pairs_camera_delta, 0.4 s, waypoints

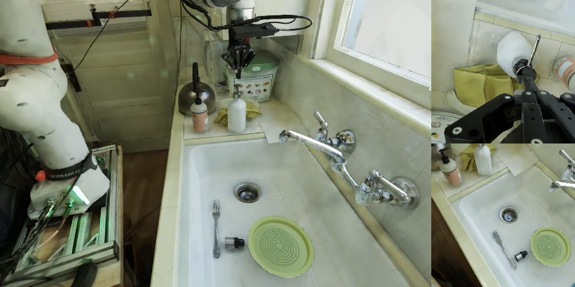R 85 -255 817, 4 80 60, -94 23 -24, 0. Camera 509, -5 -81 -58

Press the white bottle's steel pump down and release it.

position x=-2 y=+3 z=+4 rotation rx=+0.2 ry=-0.5 rz=-0.3 grip=-1
